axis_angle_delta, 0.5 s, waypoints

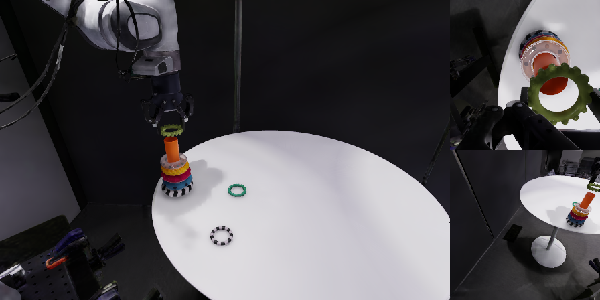R 505 70 222, -1 2 -100, 96 -29 -2, 67. Camera 190 -492 494, 60 64 -48, 72 -69 -2

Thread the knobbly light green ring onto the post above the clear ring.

position: -0.2 0.8 -0.9; rotation: -0.37 -0.77 -0.52 1.8; gripper: 2.6
